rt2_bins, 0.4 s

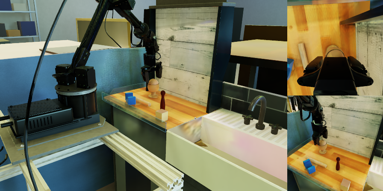R 398 197 85, 14 6 -99, 99 -6 13, 55. Camera -203 -542 324, 57 76 -32, 80 -60 0

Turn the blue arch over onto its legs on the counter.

0 99 123 140 95 144 105 2
